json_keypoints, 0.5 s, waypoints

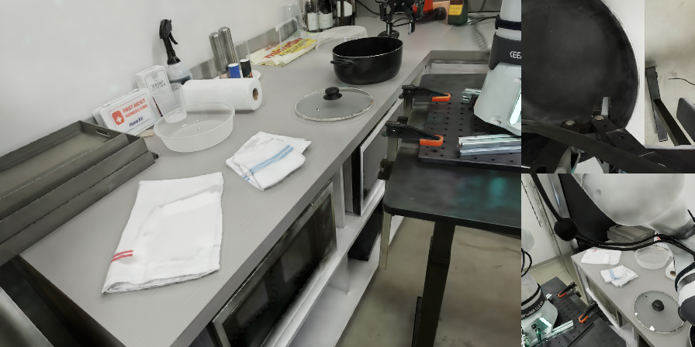R 279 -546 153, 0 0 -100, -97 25 0, 61. Camera 117 720 476, 45 -71 -55, -89 -43 -17
{"arm": {"points": [279.4, -546.5, 273.5, 318.8, -556.5, 153.4, 240.0, -536.0, 153.5]}}

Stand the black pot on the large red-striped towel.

{"arm": {"points": [275.8, -551.6, 211.1, 303.1, -559.4, 90.9, 247.0, -544.4, 91.3]}}
